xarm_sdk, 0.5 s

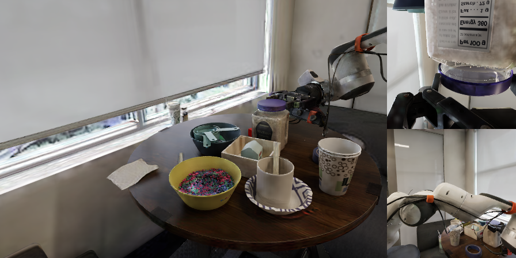R 687 -105 150, 33 94 -1, -94 33 1, 88. Camera 292 618 401, 69 -62 -38, -69 -72 -7
arm.set_servo_cartesian([687.4, -104.5, 150.1, 120.1, 89.3, -169.0])
arm.set_gripper_position(849)

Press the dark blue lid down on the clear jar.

arm.set_servo_cartesian([668.3, -162.7, 161.0, 132.7, 89.9, -156.3])
arm.set_gripper_position(850)
